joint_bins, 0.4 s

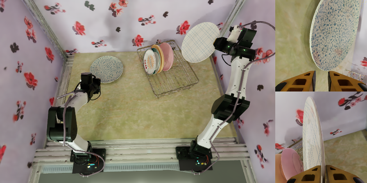R joints -22 115 126 -45 -28 9, 534 -438 331, 85 17 -51, -6 -91 -40, 4. L joints -4 95 53 -1 5 -85, 438 265 92, 71 -12 -69, 68 -11 73, 16. Camera -109 6 982, 47 0 -88, -2 -100 -2

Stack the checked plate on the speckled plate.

135 105 110 125 129 164 0 121 93 132 100 132 129 44
